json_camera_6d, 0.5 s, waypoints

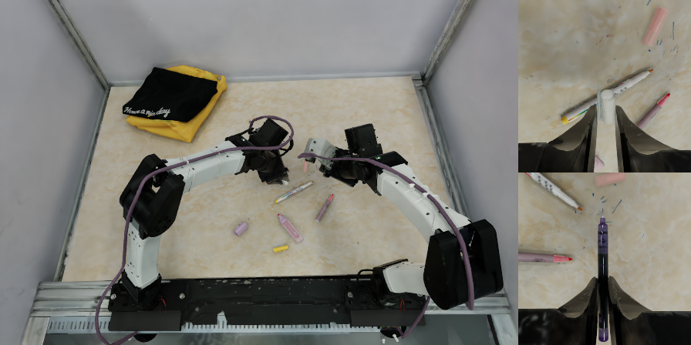R 216 1 961, -33 0 94, 37 -92 13, 9. L 68 14 1019, 38 11 92, 87 -39 -31, 14. Camera 962, -4 -49 -87
{"right": {"position": [0.216, 0.001, 0.961], "rotation": [-0.868, -0.395, -0.301, 0.373, -0.919, 0.131], "gripper": 0.009}, "left": {"position": [0.068, 0.014, 1.019], "rotation": [-0.324, -0.913, 0.246, 0.867, -0.391, -0.309], "gripper": 0.014}}

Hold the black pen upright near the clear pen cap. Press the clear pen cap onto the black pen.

{"right": {"position": [0.173, 0.005, 0.918], "rotation": [-0.993, -0.015, -0.113, 0.014, -1.000, 0.006], "gripper": 0.000}, "left": {"position": [0.058, 0.017, 0.992], "rotation": [-0.089, -0.994, -0.070, 0.767, -0.023, -0.642], "gripper": 0.000}}
